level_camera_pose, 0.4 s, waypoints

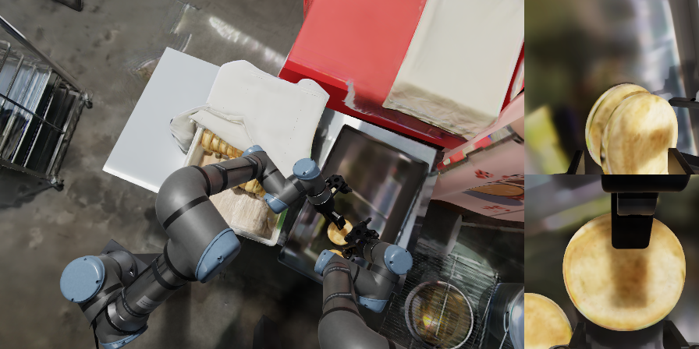R 322 1297 36, -18 97 19, 74 1 67, 63. L 262 1280 105, 42 78 -47, 52 -63 -58, 67. Camera 1346, 0 98 22, 100 0 0
R581824259482597519574501567063 L566820276542578453552437442067

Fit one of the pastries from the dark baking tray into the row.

R580825260482597519574501567062 L567822275542578453552437442068
